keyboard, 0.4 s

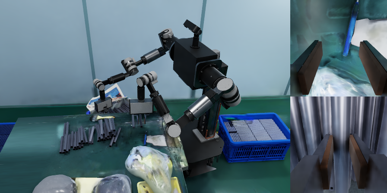R -347 1380 1720, 0 100 0, -80 0 -61, 15. L -23 1028 1220, 0 100 0, 100 0 9, 36. Camera 1674, 0 56 83, 100 0 0

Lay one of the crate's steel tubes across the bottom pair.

R> r14 e2 l1 x15
